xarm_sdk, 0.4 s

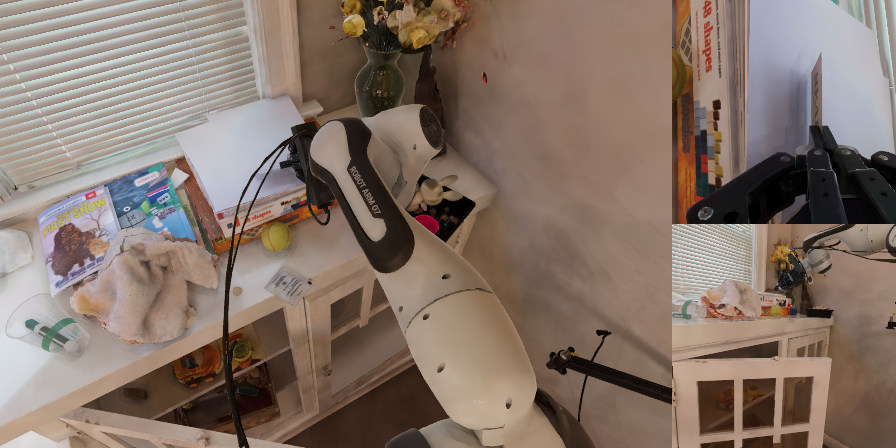R 839 -372 540, 77 24 -59, 64 -23 73, 3. Camera 307 4 1153, 45 -43 -78, -69 -72 1
arm.set_servo_cartesian([838.7, -372.2, 540.0, 128.9, -19.5, 92.5])
arm.set_gripper_position(29)

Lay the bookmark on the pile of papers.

arm.set_servo_cartesian([839.1, -373.5, 540.7, 128.2, -19.3, 92.8])
arm.set_gripper_position(211)
